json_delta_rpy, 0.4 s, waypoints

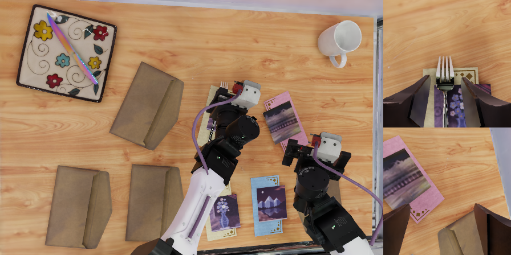R 379 -255 138, 73 -45 -51, -21 -87 45, 86. L 519 -42 52, 82 -23 -53, -27 -96 0, 42. Camera 448 204 857, -2 -18 -98, 1 -98 18

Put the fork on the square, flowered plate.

{"right": {"rotation": {"roll": 0.0, "pitch": 0.1, "yaw": 0.0}}, "left": {"position": {"x": -1.0, "y": 1.7, "z": -24.0}, "rotation": {"roll": -0.7, "pitch": -0.7, "yaw": 0.6}}}
